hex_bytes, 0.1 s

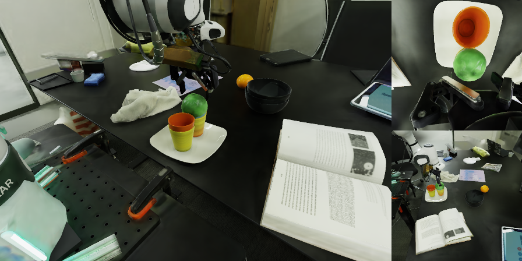R -5 308 611, 9 99 13, -86 1 51, 88. Camera 452, -1 59 81, 100 1 0

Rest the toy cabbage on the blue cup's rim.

7E27FE77A800800800008
